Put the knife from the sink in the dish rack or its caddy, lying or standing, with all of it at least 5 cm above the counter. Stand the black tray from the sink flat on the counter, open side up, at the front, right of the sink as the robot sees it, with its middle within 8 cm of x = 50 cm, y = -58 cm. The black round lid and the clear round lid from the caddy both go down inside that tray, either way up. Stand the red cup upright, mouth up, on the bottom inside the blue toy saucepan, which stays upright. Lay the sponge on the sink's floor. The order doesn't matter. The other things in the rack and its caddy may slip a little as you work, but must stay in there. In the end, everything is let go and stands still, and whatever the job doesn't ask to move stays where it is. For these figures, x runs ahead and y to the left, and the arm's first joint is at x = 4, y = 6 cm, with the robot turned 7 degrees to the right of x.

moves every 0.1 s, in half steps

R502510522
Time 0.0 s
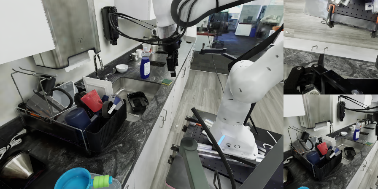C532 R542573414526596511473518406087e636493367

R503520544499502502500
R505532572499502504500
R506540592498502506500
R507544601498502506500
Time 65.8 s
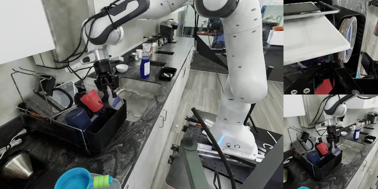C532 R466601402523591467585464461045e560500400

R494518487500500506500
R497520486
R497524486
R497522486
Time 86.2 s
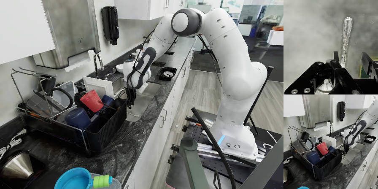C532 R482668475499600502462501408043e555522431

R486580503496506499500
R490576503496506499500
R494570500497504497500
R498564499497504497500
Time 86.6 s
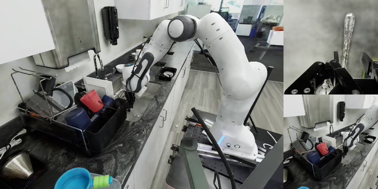C532 R480675476499600501461500408043e552528434

R501558498498504495500
R501552498500504496500
R503550497500504496500
R505550498
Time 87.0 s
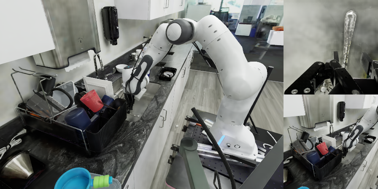C532 R479679475498600500461499408043e551531435

R508550497500504496500
R509546499500504496500
R509540499500504496500
R511534500500504496500
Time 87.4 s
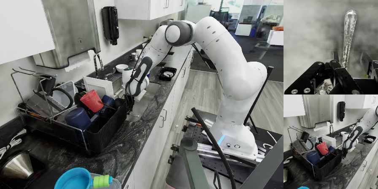C532 R478681475498600500461499408043e550533436

R511530500500504494500
R511528500500504494500
R511528498500504494500
R511526498500504496500
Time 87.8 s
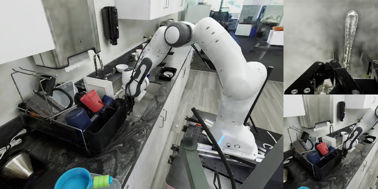C532 R479683475499600500461499408043e550534436

R509520499
R504510501
hold
R499496502
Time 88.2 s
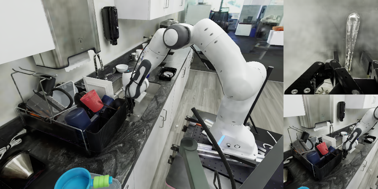C532 R480686475500600500460500408043e548536435

hold
R503498499
R503498497
R503498497
R501498496
R503498497
R503498497
R501498496
R503498497
R503498497
R503498497
R501498496
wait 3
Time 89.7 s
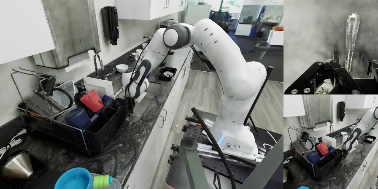C532 R480686475500600500460500409043e548536435

R500496500500500500460
R500496500500500500460
R500496500500500500460
R503498499501500498469
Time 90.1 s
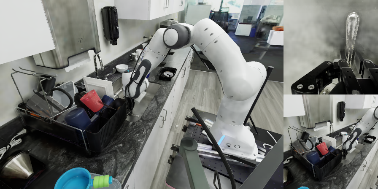C532 R479685475500600500460500409021e548536435

R503500499501500498479
R503500499501500498488
R503500499501500498488
R504500501501500498488
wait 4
R504462501
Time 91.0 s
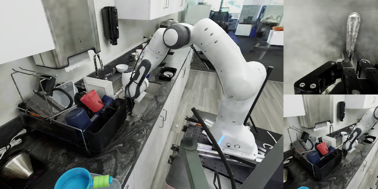C532 R479685475500600500459500409012e548536435

R502424501
R502378501
R501342498
R507322488497504503490
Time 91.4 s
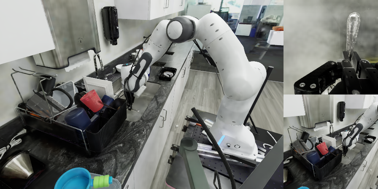C532 R480674477502600501460502409012e551528432

R516318474492506503490
R532324461481518504490
R544332452473528505490
R551340444466534504490
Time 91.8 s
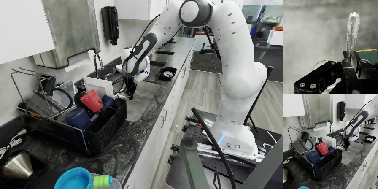C532 R483646472503600493450495414012e562510425

R554344443466538504490
R554348441466538504490
R552348441466538506490
R551346440466540506490
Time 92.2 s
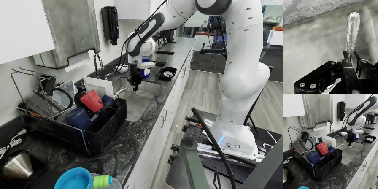C532 R491627465501597477435483426012e572500419

R550346442468542505490
R547346443468542505490
R543346442468544505490
R534354438468544505490
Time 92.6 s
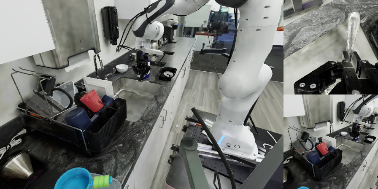C532 R501602454494591459420471448012e584491407

R525362435468546505490
R509376426468546505490
R496390419468546505490
R482412418471544504490
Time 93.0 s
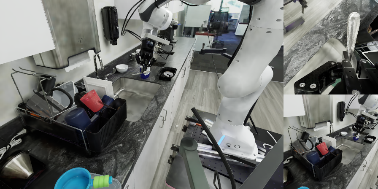C532 R503584442484582446411464472012e592487397

R470430420473540503490
R467446430477536504490
R458458431480532503490
R448466427480532503490
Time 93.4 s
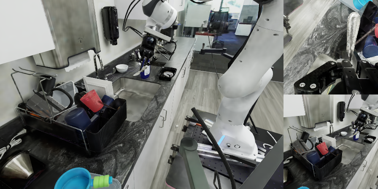C532 R500577430475575439408463493012e596486390

R443468425480532503490
R437474425481532504490
R433480430483532504490
R431484433486532503490
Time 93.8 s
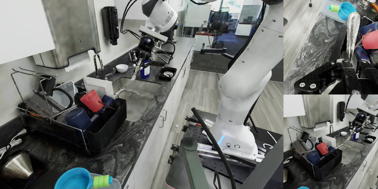C532 R494574418468568434407464507012e598485386

R429486434486532503490
R429486434486532503490
R428486436486534503490
R428486436486534503490
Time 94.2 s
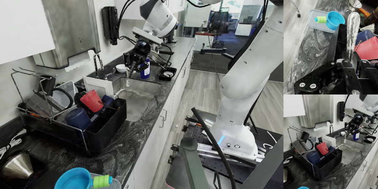C532 R485573403459560432409466525012e600485381

R428484436484534503490
R430484435484534503490
R430484437485534501490
R430484437485534501490
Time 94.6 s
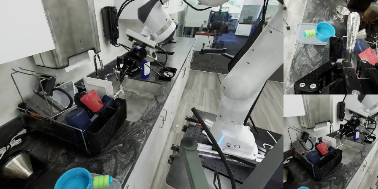C532 R477572391450553432413470540012e601485378

R430484437485534501490
R430482435485534501490
R433484438485532501490
R437484446487530501490
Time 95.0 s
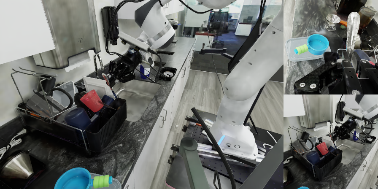C532 R469571379442548434419475553012e603486375

R445484460489526502490
R451484471491524501490
R457484479493520502490
R461486485495518502490
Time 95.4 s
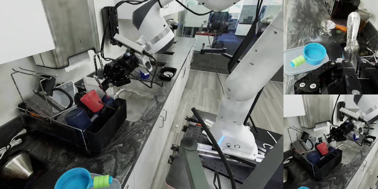C532 R465570372437544436423479560012e603486374

R464486488495516502490
R464488493496516500490
R466488494497514501490
R466488494497514501490
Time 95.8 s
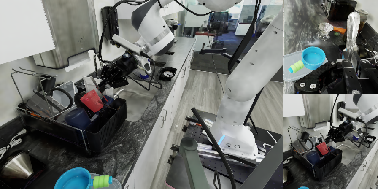C532 R462570369435543438426480564011e603486373

R466488494497512501490
R467488496497512501490
R470488501497510501490
R471488504499510502490
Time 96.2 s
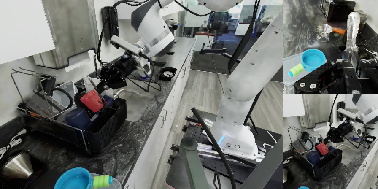C532 R461570367434542438427481566011e603486373

R471488508499508502490
R473488509499508502490
R473488509499508502490
R473488509499508502490
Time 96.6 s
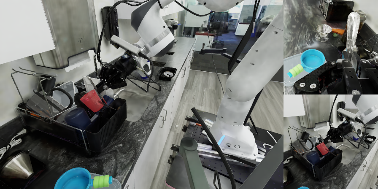C532 R461570367433542439428482567011e603486372

R474490507499506502490
R479492505
R485496505
R492500505
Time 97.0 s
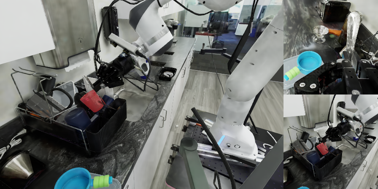C532 R459568368431541441430481568011e602486373

R496502505
R499502504
hold
hold
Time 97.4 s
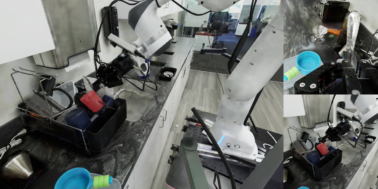C532 R458569368431541441430482569011e601486373

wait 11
R505528504
R507558509
R507568511
R505588515
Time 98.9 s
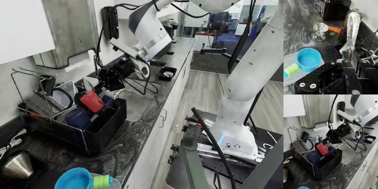C532 R459574369431541441429480568011e599486375

R503598516
R501600515
R499584513
R498574512
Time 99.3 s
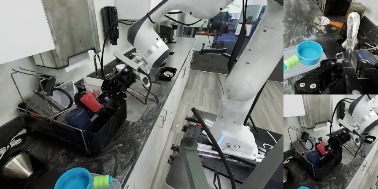C532 R460585371431541440429481568011e593486380

R498564510
R498556510
R498552510
R498546510
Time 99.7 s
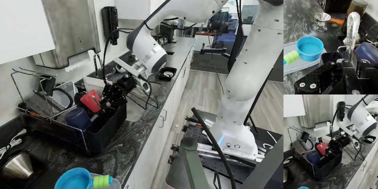C532 R460591372431540440429481568011e589487384

R497538507
R497536507
R497534507
R496534509
